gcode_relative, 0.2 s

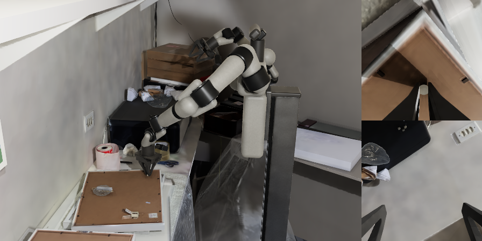R 279 -253 482, 78 4 -62, 29 86 43, 90. L 416 195 70, 1 0 -100, -87 49 -1, 10. Camera 31 1790 905, 14 -93 -34, -99 -15 0

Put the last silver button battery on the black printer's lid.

T2 G91 G1 X0.2 Y-2.5 Z42.3 A-0.1 B0.1 C-0.1 S0.0
